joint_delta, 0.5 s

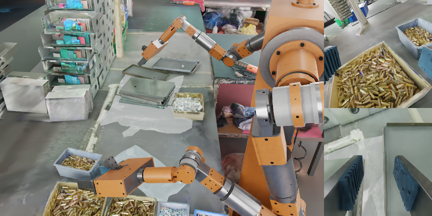R joints 137 -67 -96 -77 28 82 5, 671 -410 123, 64 8 -76, -2 -99 -12, 33. L joints -70 -98 99 -140 13 52 20, 464 394 144, 93 1 -36, -11 -94 -32, 88. Camera 75 867 760, 30 -78 -55, -94 -35 0

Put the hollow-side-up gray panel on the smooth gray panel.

R493500500546508455479495 L501499501503501498500500
